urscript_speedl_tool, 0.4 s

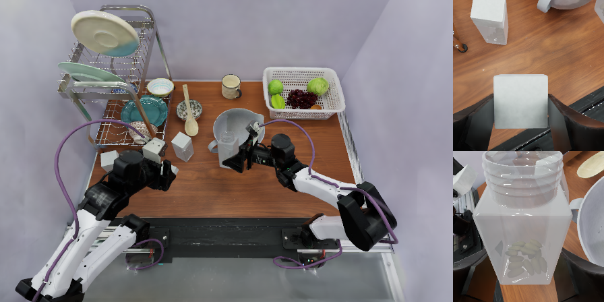R 17 778 406, -93 16 33, 37 44 82, 57. L -194 756 338, 40 59 70, 89 -9 -44, 57. Camera 965, 1 88 48, 100 -1 0

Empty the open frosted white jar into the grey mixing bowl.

speedl(in_tool([0.062, -0.010, -0.045, -0.07, -0.25, 0.68]), a=5) # right
rq_move(209) # right
speedl(in_tool([-0.075, -0.094, 0.003, 0.01, -0.05, 0.04]), a=5) # left
rq_move(206) # left
